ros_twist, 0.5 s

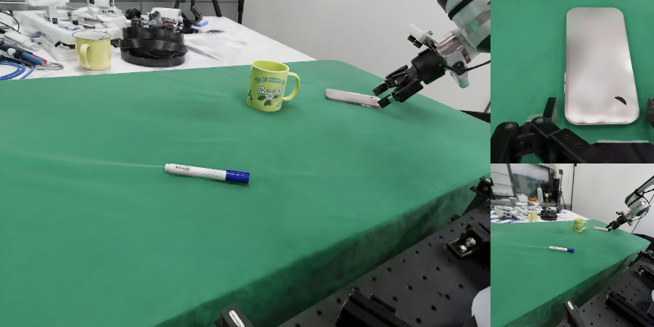R 537 -441 18, 47 49 -74, 72 -70 0, 84. Camera 38 359 315, 67 -52 -53, -55 -83 12

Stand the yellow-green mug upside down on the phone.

twist: {linear: {x: 0.005, y: 0.042, z: 0.065}, angular: {x: 0.05, y: -0.03, z: 0.11}}
gripper: {position: 0.084}
